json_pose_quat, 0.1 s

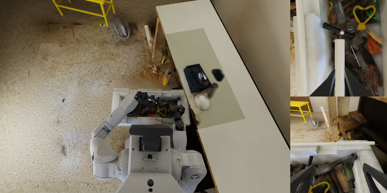R 439 -259 397, 92 -1 -38, -2 -100 0, 89. L 519 -6 326, 11 -42 -90, -98 8 -16, 15. Camera 78 27 1611, 35 -1 -94, 0 -100 1
{"right": {"position": [0.439, -0.259, 0.397], "rotation": [0.003, 0.831, -0.008, 0.556], "gripper": 0.089}, "left": {"position": [0.519, -0.006, 0.326], "rotation": [0.101, 0.650, -0.727, 0.197], "gripper": 0.015}}

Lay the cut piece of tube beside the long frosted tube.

{"left": {"position": [0.548, -0.011, 0.325], "rotation": [0.095, 0.656, -0.719, 0.208], "gripper": 0.009}}
